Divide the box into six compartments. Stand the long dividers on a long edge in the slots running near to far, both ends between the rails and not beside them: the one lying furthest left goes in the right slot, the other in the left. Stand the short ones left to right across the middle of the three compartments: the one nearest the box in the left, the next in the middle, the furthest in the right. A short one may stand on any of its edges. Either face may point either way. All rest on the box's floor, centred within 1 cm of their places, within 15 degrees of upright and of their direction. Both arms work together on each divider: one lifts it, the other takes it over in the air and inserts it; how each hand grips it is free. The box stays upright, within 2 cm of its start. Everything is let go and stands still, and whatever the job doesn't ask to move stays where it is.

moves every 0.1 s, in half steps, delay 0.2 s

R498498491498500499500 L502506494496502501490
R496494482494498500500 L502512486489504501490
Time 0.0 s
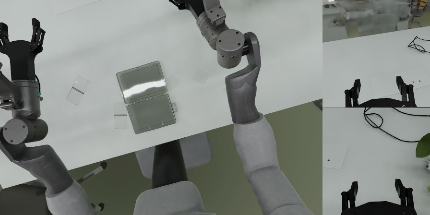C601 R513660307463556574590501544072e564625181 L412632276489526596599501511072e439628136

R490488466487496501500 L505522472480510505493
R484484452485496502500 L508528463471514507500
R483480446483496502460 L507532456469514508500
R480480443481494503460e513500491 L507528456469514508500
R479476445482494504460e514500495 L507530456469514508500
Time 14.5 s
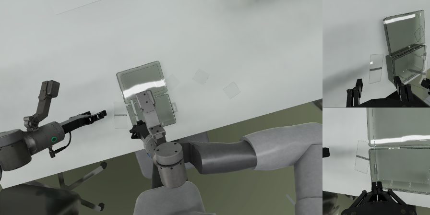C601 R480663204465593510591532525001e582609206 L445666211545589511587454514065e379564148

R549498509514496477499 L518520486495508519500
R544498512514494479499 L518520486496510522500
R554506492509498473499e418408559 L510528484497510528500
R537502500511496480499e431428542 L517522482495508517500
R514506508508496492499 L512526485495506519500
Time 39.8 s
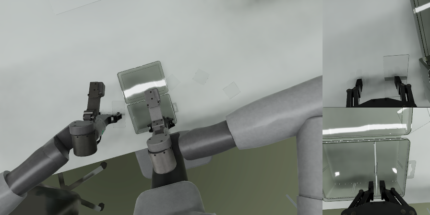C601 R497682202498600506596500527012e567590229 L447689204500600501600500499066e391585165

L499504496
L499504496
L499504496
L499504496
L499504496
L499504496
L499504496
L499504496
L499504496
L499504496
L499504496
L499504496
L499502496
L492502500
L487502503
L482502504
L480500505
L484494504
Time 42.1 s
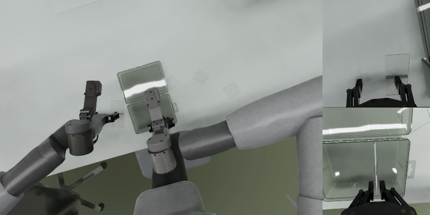C601 R497682202498600506596500527012e567590229 L446687205500600500600500499066e390584165

L516498502
L516500500
L516500500
L515500500
L508500502
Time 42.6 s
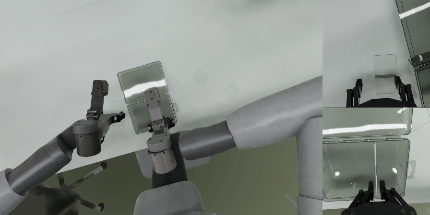C601 R497682202498600506596500527012e567590229 L452686205500600500600500499066e392585168

hold
hold
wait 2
L509500488500500500493
L514500479500502500493
L513500481
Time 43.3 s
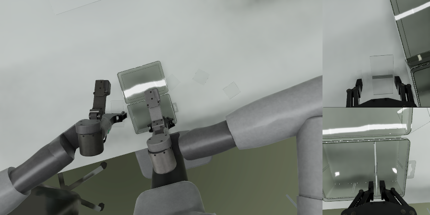C601 R497682202498600506596500527012e567590229 L453686205500600500600500499065e393586169

L504508491
L501516496
L501518496
L499518496
L499512498
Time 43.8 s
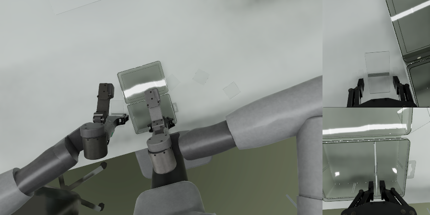C601 R497682202498600506596500527012e567590229 L455687203500600500600500498059e393587169

L499510498
L501512498
L501512496
L501510496
L501506498
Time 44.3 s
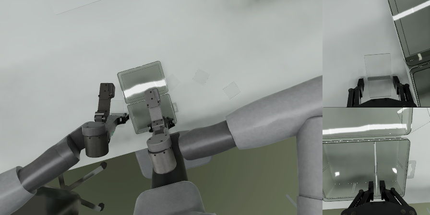C601 R497682202498600506596500527012e567590229 L455690203500600500600500498059e394588169

hold
hold
hold
R500496500 L501500498500500500481
R500492500 L501498498500500500481
R500476500 L496500499500500500487
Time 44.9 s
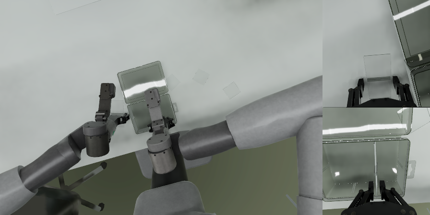C601 R497682202498600505596501527012e567590229 L455691203500600500600500498056e394589169

R499462504 L496500499500500500494
R492452506501500504500 L498500501500500500494
R489450510500500506500 L498500501500500500494
R478460513500502515507 L498496499500500500504
R464472517500502523507 L498492499
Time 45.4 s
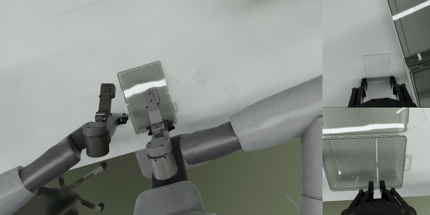C601 R496675201496600505596502527012e569587230 L455691203501600500600499498046e394588169

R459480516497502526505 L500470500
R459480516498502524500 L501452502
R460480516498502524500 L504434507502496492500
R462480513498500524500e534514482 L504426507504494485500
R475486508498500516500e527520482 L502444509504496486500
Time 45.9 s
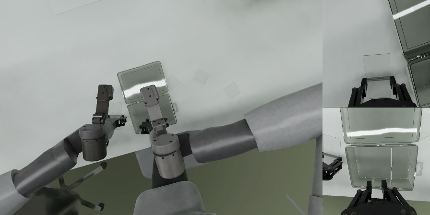C601 R487668205478597504595521525019e575585230 L455685202501600500600499499046e392585167

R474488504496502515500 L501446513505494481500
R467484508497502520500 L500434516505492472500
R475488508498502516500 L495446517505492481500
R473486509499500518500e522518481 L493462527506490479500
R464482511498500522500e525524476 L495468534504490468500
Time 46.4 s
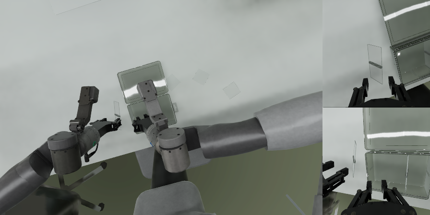C601 R480665208463593502590536524019e581587227 L455670204518598503598482504041e385578158

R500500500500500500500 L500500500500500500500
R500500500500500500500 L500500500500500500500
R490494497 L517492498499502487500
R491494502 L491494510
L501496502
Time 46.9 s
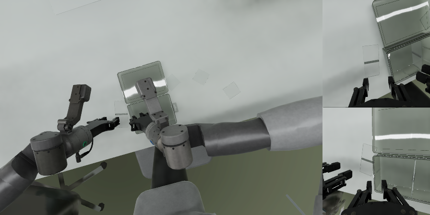C601 R477663209456590502587542524019e584590225 L455667206529596504595471507040e383575154

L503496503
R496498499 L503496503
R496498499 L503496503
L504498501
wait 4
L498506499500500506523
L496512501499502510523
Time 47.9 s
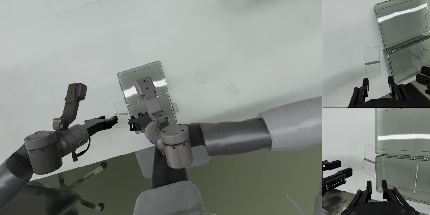C601 R476662209455589502587544524019e584590224 L455666207530595505595469508040e382575153

L492528500497504520515
L483540502497506528500
L487548501495506526500
L487550501496504522500
L490544499497502518500e522532525
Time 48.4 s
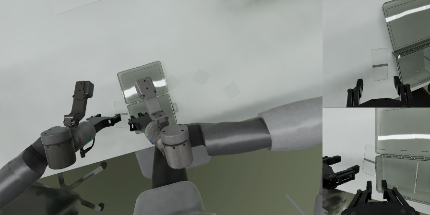C601 R476662209455589502587544524019e584590224 L453672207516599503599484505063e385578160

L492532498498502514500e517524515
L496526499498502508500
L494524500
L494522498499500504500
L495518497498500506500
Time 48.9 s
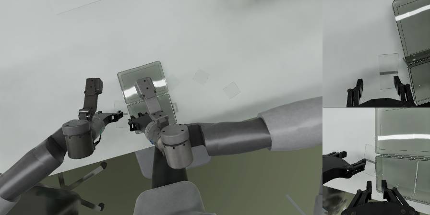C601 R476662209455589502587544524019e584590224 L451680208504600501600496503063e390583166

L495518497
L494518498
L496518499499500504500
L496512499
L496506499
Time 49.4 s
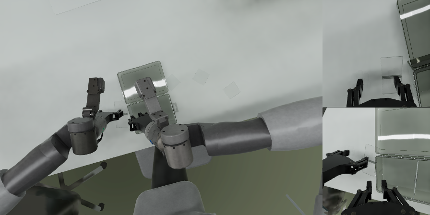C601 R476662209455589502587544524019e584590224 L451684208502600500600498503063e391585167

L494502498
L496502499
L496502499
hold
hold
hold
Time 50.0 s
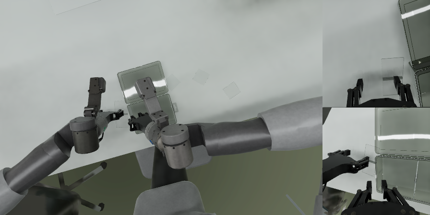C601 R476662209455589502587544524019e584590224 L450685207501600500600499502063e392586167

hold
L499516498
L499532498
L501528496
L501516496
L501508498
L500504494
L493502486
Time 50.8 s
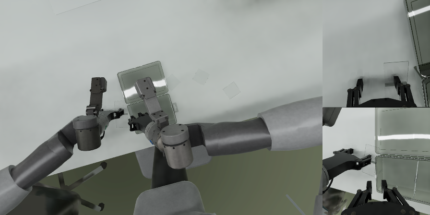C601 R476662209455589502587544524019e584590224 L450690207500600500600500502063e393587167

L489502479
L486504474
L488504474
L487504472
L487504472
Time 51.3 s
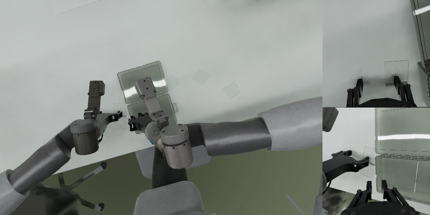C601 R476662209455589502587544524019e584590224 L448690205500600501600499502063e391587165

L490500477
L494498484
L498490491
L501480496
L516480496
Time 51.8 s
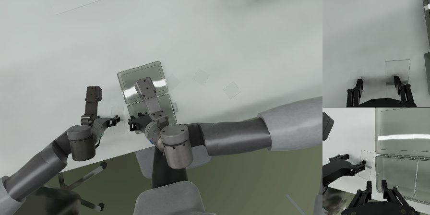C601 R476662209455589502587544524019e584590224 L446690200500600500600500503063e389586162

L526484496
L531488494
L522492495
L519496497
L518496496
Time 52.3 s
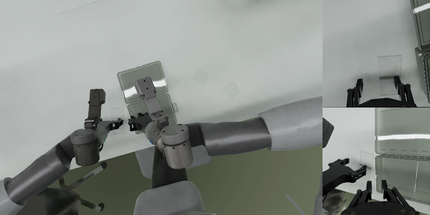C601 R476662209455589502587544524019e584590224 L450686199500600500600500503063e390586163

L519496497
L518498496
L518498496
L513498497
L509498498e501494511
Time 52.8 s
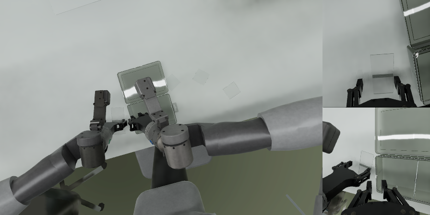C601 R476662209455589502587544524019e584590224 L453686198500600500600500503063e391587164

L504498499e500492508
hold
L504498501
L504498501
hold
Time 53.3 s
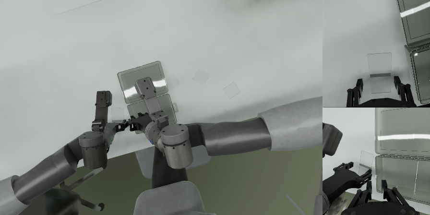C601 R476662209455589502587544524019e584590224 L454686197500600500600500503063e391587165

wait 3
L504500499
L509500498
L506510500
L501516498
L497520497
L497518495
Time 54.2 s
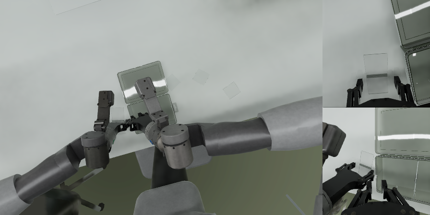C601 R476662209455589502587544524019e584590224 L456687198501600500600499502063e392587166

L499512498
L499512498
L499514498
L497514497e504496509
L497510497e502494509
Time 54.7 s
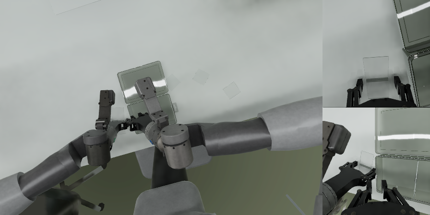C601 R476662209455589502587544524019e584590224 L456690198501600500600499502063e393588166

L496504499
L498504499
hold
L496502499
L496502499
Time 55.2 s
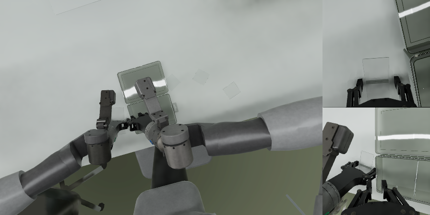C601 R476662209455589502587544524019e584590224 L456691198501600500600499502063e393588167

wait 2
R496498501499500502500 L498500499500502500476
R493498502499500504500 L498500499500502500476
R488496505500500508500 L499500498499500502484
R488494507500502508500e512516485 L497502497499500502494
R489494510498502508500e513518481 L499502498500500500494
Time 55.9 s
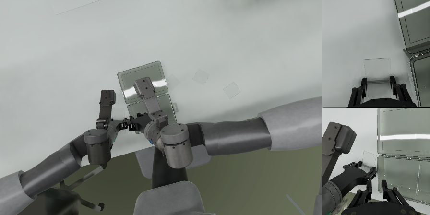C601 R475662209453588501586546524019e584590224 L456691198501600500600499502046e393588168

R490496508498502508500 L499502498500500500494
R487496509499502510500 L499498498500500500504
R488496507497502510500 L499492498
R489496510498502508500 L501470498502498494500
R489494510500502508500 L504448501503496488500
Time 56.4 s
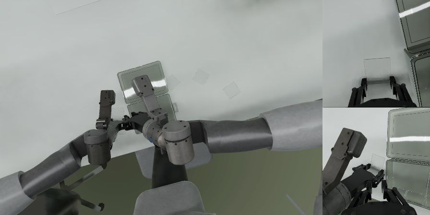C601 R471660210445584501581553523019e586592221 L456691197501600500600499502046e392587167

R487494509500502508500e508514486 L502432515504494478500
R490496508498502508500e508518484 L502426523506492470500
R493498504 L496442524508492479500
R494500507499502504500 L494446530505492481500
R492498508500502506500 L494440538505492474500
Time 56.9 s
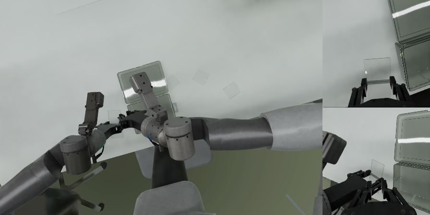C601 R467658212439579500577559522019e587594219 L455678198516599503599484507046e386580159

R492496506500500506500 L488440546508492477500
R492496506498500506500 L485456550506492477500e487488462
R492496508498502508500 L487468550505492472500e492498469
R494498507e506512487 L485480540505490481500
R496500507501502504500e503512488 L487490532504492485500
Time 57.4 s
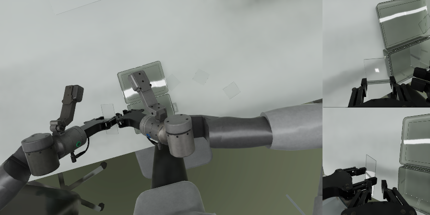C601 R465657213435576500574564521019e588595219 L454667207536593507592463511046e381574150

R495500505 L494494531503494482500
R495498503499500504500 L490498530502494484500
R495498503 L493496525504496486500
R498500506 L495496517503496490500
R495498505499502504500 L496496515504494486500
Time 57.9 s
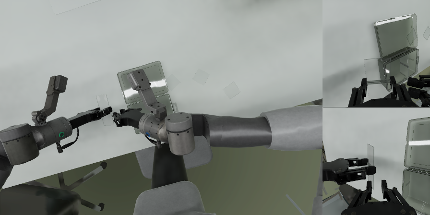C601 R463656213432573500571567521019e588597217 L451665215550586512584449516046e381574147

R490496506498502506500 L497496518505494481500
R490496506498502506500 L495498517504492478500
R495498503 L497498512502496486500
R495498503499500504500e503508490 L499498504502496486500
R493496504500500506500e503510490 L503494505504494478500
